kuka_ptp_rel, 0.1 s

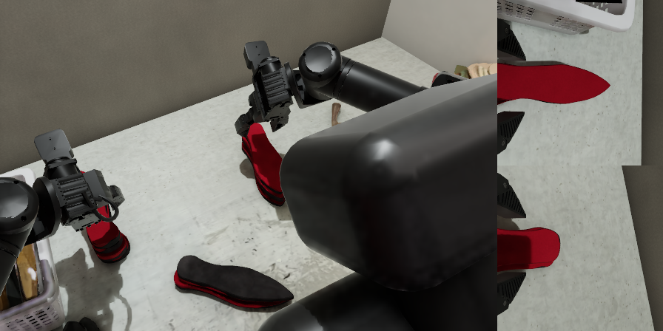R joints -60 -32 54 -71 -111 43 -64, 633 -209 107, 46 -8 -89, -18 -98 0, 69. L joints -47 44 -43 -94 113 50 69, 566 215 106, 47 3 -88, 6 -100 0, 65. Camera -13 152 766, 61 -31 -73, -46 -89 0

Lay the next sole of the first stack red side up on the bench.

R: PTP_REL {A1 0.51, A2 0.28, A3 0.46, A4 0.44, A5 1.59, A6 -1.08, A7 0.92}
R: GRIP(67.5)
L: GRIP(65.6)
